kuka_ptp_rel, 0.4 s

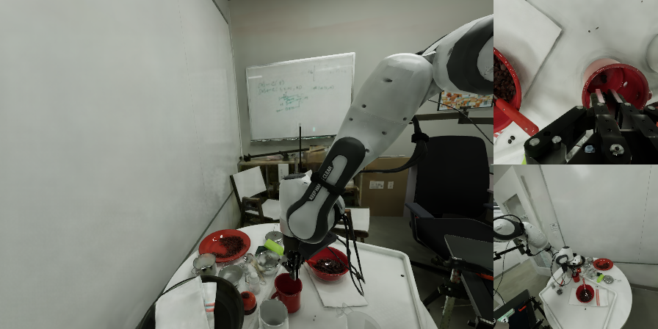R joints 15 47 -9 -110 20 156 12, 603 50 116, 2 2 -100, 35 93 2, 7. Camera 394 566 632, 56 -79 -24, -82 -56 -8

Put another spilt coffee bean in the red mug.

PTP_REL {A1 0.02, A2 3.98, A3 0.30, A4 3.90, A5 0.32, A6 0.05, A7 0.44}
GRIP(0.0)
